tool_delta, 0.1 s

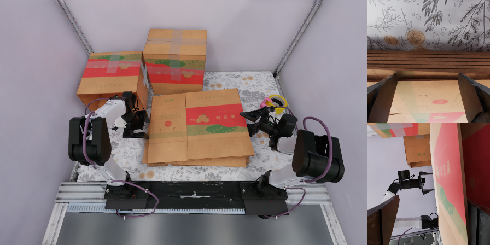R 263 722 419, -70 17 70, 12 98 -12, 87. L -212 797 408, 11 99 0, -2 1 100, 87. Camera 855, -2 87 49, 100 2 0

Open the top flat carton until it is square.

R490491497503494500501 L507500500500504500501
